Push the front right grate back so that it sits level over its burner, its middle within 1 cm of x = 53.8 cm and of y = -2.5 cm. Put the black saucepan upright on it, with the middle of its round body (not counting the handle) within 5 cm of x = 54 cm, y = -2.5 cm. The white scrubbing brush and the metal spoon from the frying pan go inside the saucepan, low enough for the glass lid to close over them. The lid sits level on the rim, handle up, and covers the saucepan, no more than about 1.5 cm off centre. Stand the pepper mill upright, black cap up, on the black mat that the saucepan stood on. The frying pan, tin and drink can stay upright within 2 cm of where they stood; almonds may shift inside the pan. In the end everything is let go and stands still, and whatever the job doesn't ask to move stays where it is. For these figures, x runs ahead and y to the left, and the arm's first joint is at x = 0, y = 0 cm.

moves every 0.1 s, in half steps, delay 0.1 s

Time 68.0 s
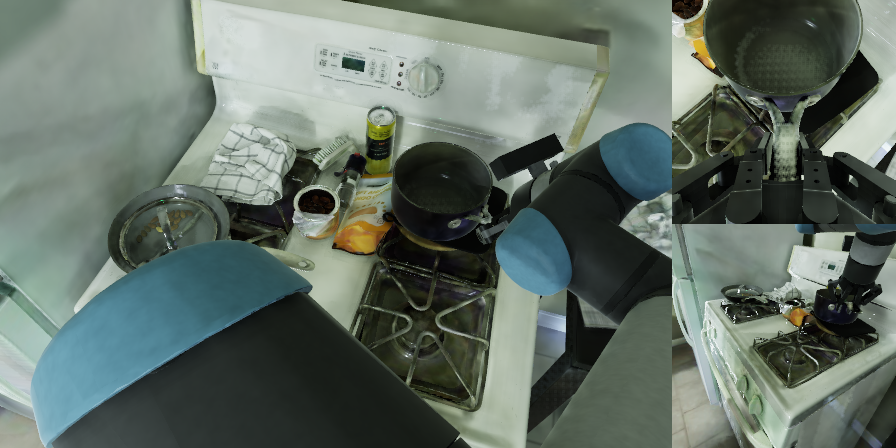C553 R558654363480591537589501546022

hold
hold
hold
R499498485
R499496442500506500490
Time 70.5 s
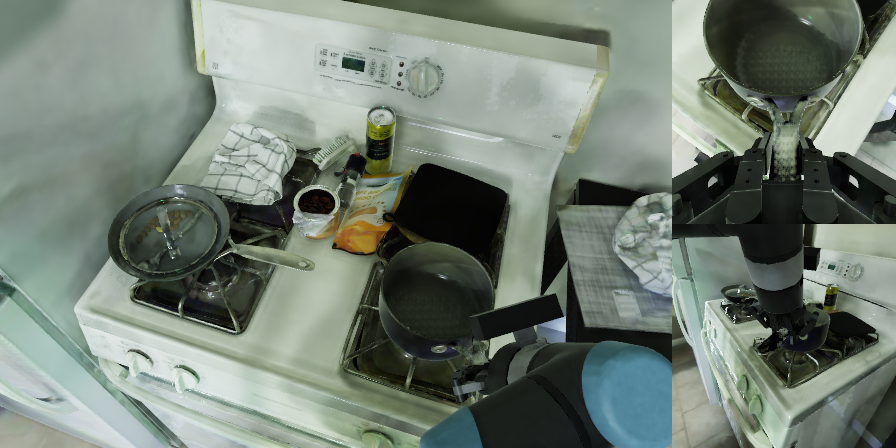C553 R545659311488591540596500528022

R500528500
R500528500
R500520500
R500508500
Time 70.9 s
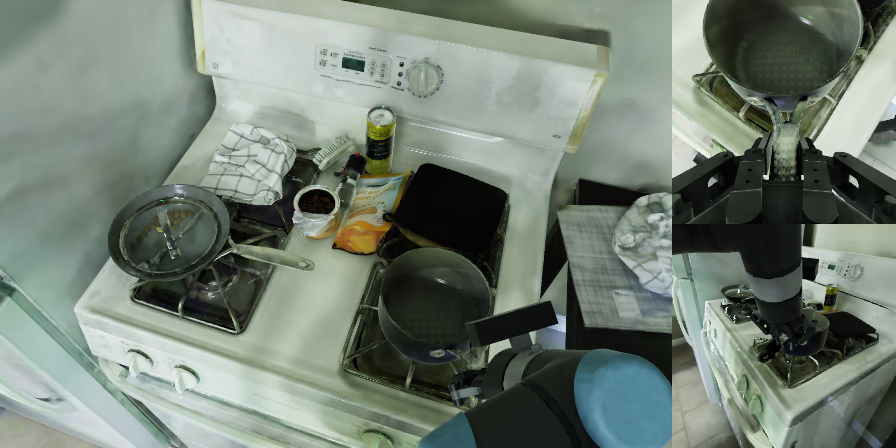C553 R545663311488591541596500528022

R499502497
hold
hold
hold
R500500500500500500522
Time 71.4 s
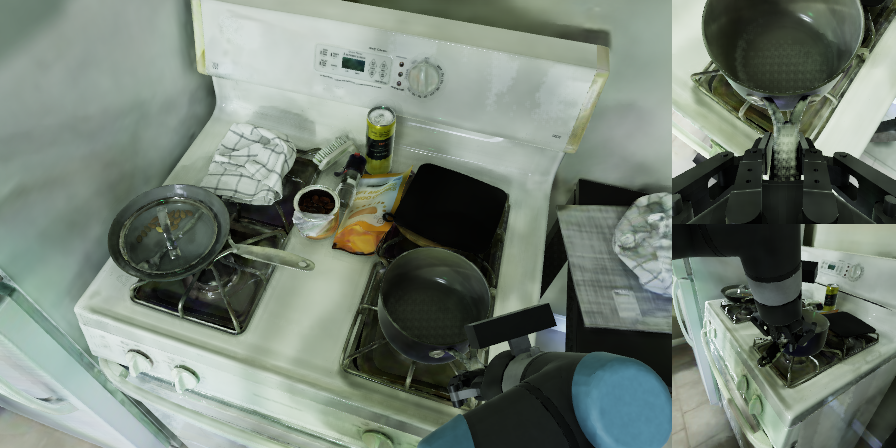C553 R545664311488591541596500528022

R500500500500500500522
R502488494500500500522
R502478488500500500516
R504478491
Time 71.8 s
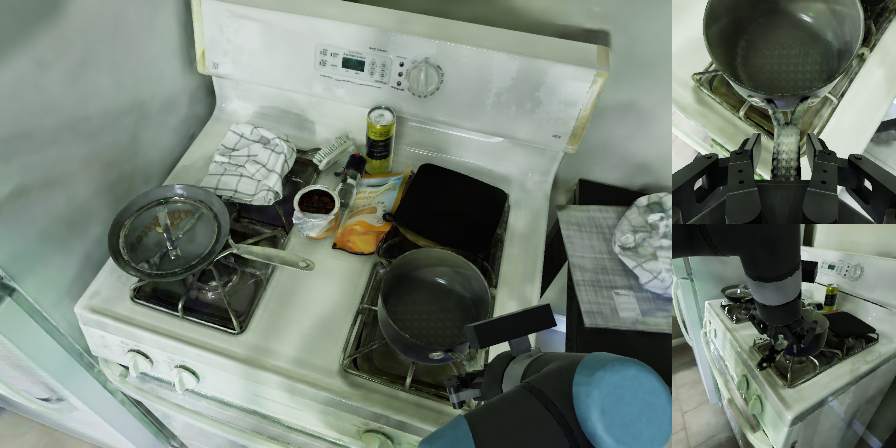C553 R545663310488591540596501528044

R503478493
R505474491
R505476491
R507476492
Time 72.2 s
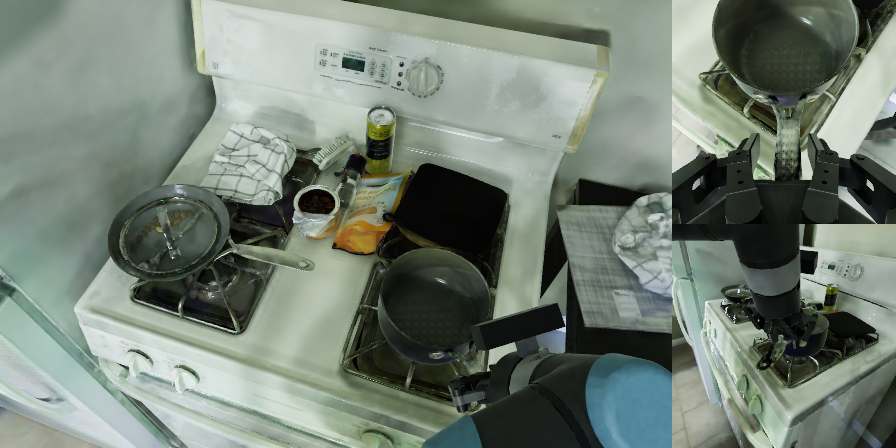C553 R545660308487591540596501528044

R505474491
R505474491
R505474491
R507474492
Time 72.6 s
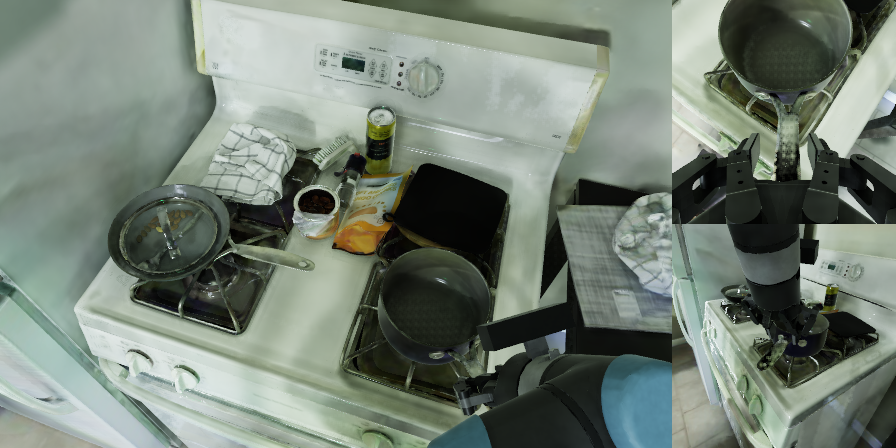C553 R545656307487591540596501528044

R507476494
R505486498
R502494501
R502496501
